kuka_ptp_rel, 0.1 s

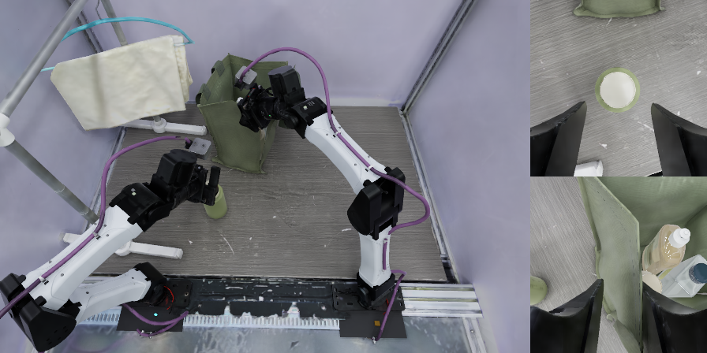R joints 34 115 117 -31 -23 -18, 438 54 275, 45 77 -46, 88 -46 9, 33. L joints -37 58 55 -38 -14 -11, 251 162 205, 73 -25 -63, -32 -95 0, 70. Camera -146 -9 909, 52 0 -86, 2 -100 0

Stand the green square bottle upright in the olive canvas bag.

R: GRIP(34.4)
L: PTP_REL {A1 -0.07, A2 -0.54, A3 -0.67, A4 0.06, A5 -0.06, A6 -0.05}
L: GRIP(69.7)
